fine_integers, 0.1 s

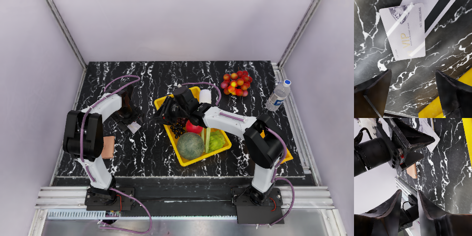R 296 116 159, 33 77 -55, -8 -56 -83, 23. L 323 229 47, 15 2 -99, 71 -70 9, 68. Camera -172 14 963, 50 1 -86, 0 -100 -1
29640,11647,15933,-21494,2814,-3251,2271,32269,22880,4700,28487,12006,2245,6757

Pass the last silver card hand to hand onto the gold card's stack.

29750,11840,16520,-21328,2768,-3327,2390,32904,23821,4373,28829,13735,2552,6803
